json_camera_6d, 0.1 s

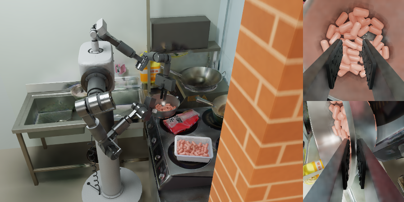R 28 70 2066, 42 13 90, -32 95 2, 8. L 87 -23 2111, -10 90 42, -70 -37 61, 23. Camera 1328, 0 -83 -56
{"right": {"position": [0.028, 0.070, 2.066], "rotation": [0.849, 0.298, -0.437, -0.324, 0.946, 0.017], "gripper": 0.008}, "left": {"position": [0.087, -0.023, 2.111], "rotation": [-0.705, 0.235, -0.669, -0.702, -0.368, 0.610], "gripper": 0.023}}

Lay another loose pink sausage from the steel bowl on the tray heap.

{"right": {"position": [0.028, 0.073, 2.067], "rotation": [0.845, 0.306, -0.439, -0.333, 0.943, 0.016], "gripper": 0.004}, "left": {"position": [0.051, -0.022, 2.156], "rotation": [-0.812, 0.267, -0.519, -0.578, -0.496, 0.648], "gripper": 0.024}}
